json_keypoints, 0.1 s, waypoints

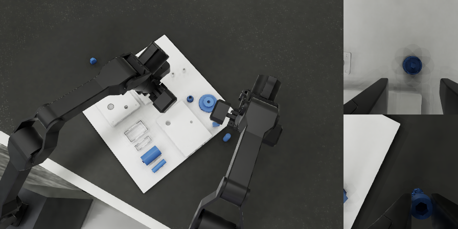R 457 -292 76, 18 -1 -98, -9 -100 0, 9. L 491 -12 59, 33 -17 -93, -47 -88 0, 30. Camera 185 -180 897, 27 11 -96, 34 -94 -1
{"right": {"points": [435.0, -290.5, 193.9, 457.9, -277.4, 76.0, 455.4, -306.1, 75.8]}, "left": {"points": [451.9, 8.5, 170.4, 479.7, -34.3, 59.0, 503.0, 9.5, 59.1]}}

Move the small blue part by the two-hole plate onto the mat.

{"right": {"points": [435.4, -290.4, 167.7, 458.2, -280.3, 49.8, 456.3, -302.8, 49.7]}, "left": {"points": [459.8, 2.7, 145.4, 487.5, -40.2, 34.1, 510.9, 3.4, 34.1]}}
